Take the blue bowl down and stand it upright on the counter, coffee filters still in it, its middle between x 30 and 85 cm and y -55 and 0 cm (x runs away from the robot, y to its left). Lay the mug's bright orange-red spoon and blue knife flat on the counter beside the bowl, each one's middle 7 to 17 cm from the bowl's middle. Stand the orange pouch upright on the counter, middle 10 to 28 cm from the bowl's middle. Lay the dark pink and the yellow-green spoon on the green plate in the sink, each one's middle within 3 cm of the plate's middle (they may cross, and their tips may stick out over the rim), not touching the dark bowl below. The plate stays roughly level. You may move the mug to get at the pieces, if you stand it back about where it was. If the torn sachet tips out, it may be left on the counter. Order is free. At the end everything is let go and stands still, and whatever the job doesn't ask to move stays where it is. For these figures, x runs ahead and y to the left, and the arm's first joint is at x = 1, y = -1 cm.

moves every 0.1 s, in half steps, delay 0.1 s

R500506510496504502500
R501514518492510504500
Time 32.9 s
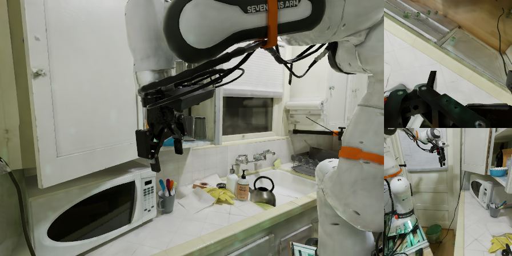C506 R486535363510597521448523418088e599468351

R502528542482522506500
R503542561473532509500
R505548575466540511500
R508552580463542514500
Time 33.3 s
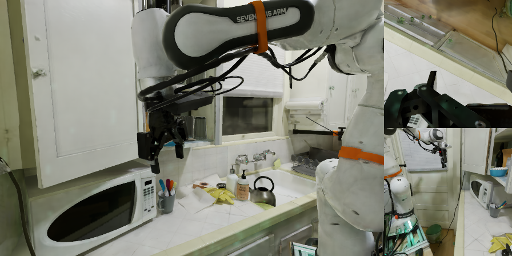C506 R485539369510599513440516421088e599468352

R510552579463542514500
R510550574463540514500
R510548571465540516500
R509548570465540516500
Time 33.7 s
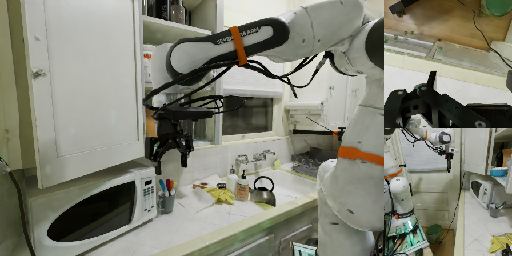C506 R486548382504600493424499436088e599467355

R506550571465540516500
R504550572465540516500
R502552572465540516500
R500554574465540516500
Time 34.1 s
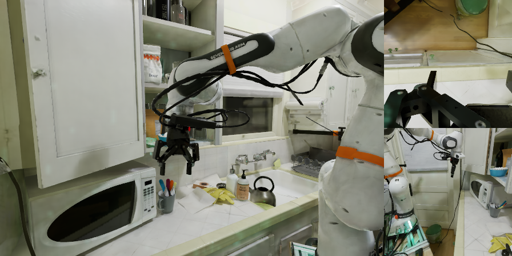C506 R487555393494597476412483455088e598467358

R499554576466540517500
R499554576466540517500
R499554576468540518500
R499554576468540518500
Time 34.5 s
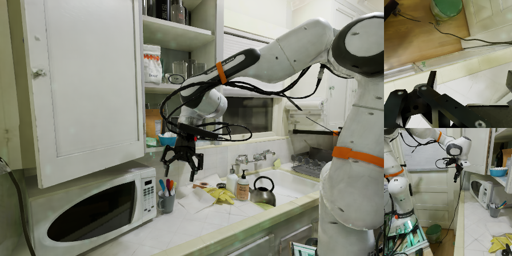C506 R488563404480590462407470478088e595467362

R499554576468540518500
R500554578468542518500
R500554578470542519500
R500556581470542519500
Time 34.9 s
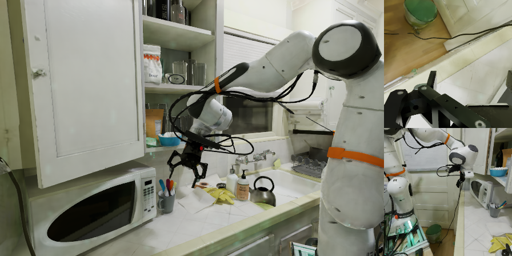C506 R489571416463581454408460504088e591468368

R501556580471542521500
R500556581472542519500
R500556581472542519500
R501556582472542519500
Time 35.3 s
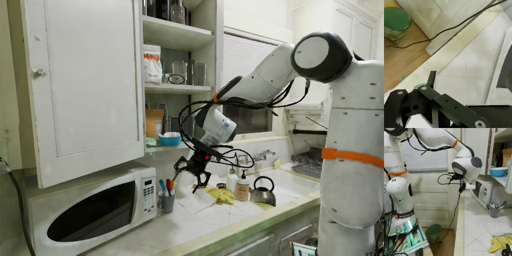C506 R490579427445569453416454530088e585469375

R501556582472542519500
R501556582471542521500
R501552582470542522500
R501550582470542522500
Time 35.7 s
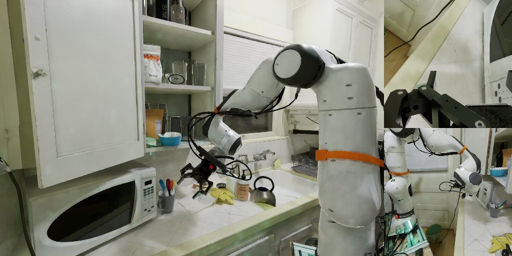C506 R491588438429558459430453554088e579472384

R498548587470542522500
R497548589470540522500
R494550592470540522500
R494554595470540522500
